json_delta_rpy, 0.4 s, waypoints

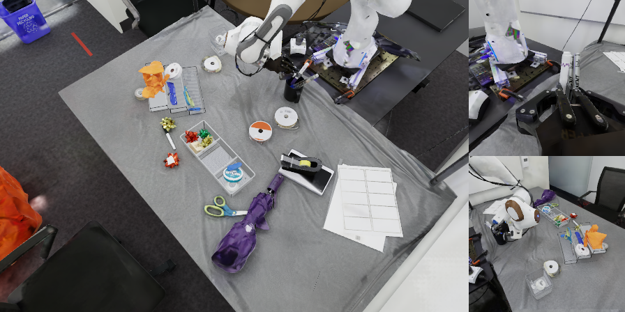R 301 -58 132, -59 69 -42, 76 65 0, 14. Camera 1107 418 1129, -30 -33 -89, -74 67 0

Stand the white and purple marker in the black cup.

{"arm": {"position": {"x": -0.2, "y": -1.1, "z": 0.0}, "rotation": {"roll": 0.0, "pitch": -0.1, "yaw": -0.4}, "grip": 0.00}}
